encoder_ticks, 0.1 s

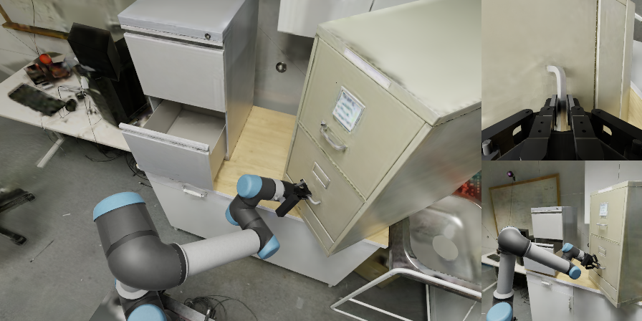R joints -216 -76 111 -179 -103 93, 592 -332 223, 51 -65 -57, -43 38 -82, 12. Camera 19 -301 1102, 57 23 -79, 39 -92 1
-408,1180,3316,6,875,3112,12

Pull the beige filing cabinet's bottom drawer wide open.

-407,1171,3327,3,874,3113,0
